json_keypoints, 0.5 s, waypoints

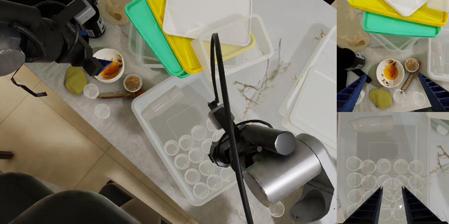R 340 -72 113, 15 38 -91, 93 -37 0, 39. L 345 312 178, 55 -16 -82, -27 -96 1, 103. Camera 186 -15 821, 19 13 -97, 57 -82 0
{"right": {"points": [322.5, -117.5, 222.9, 312.5, -61.3, 113.3, 367.7, -83.0, 113.1]}, "left": {"points": [279.4, 331.6, 276.7, 328.9, 252.8, 178.9, 362.1, 371.6, 177.8]}}

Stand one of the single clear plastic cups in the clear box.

{"right": {"points": [352.4, -54.4, 204.0, 343.2, 1.8, 94.4, 397.4, -20.0, 94.2]}}
